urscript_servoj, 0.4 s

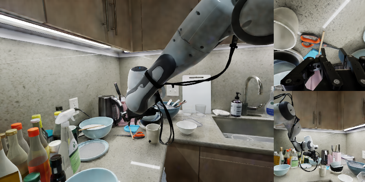R joints 28 37 -24 -98 2 157 30, 772 69 286, 43 -15 -89, 33 95 0, 35. Camera 172 470 585, 79 -59 -16, -60 -80 -4
servoj([0.4904, 0.6381, -0.4162, -1.7180, 0.0374, 2.7418, 0.5289])
rq_move(155)

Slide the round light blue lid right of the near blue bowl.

servoj([0.5408, 1.0182, -0.4056, -1.2142, 0.0437, 2.5747, 0.7210])
rq_move(156)
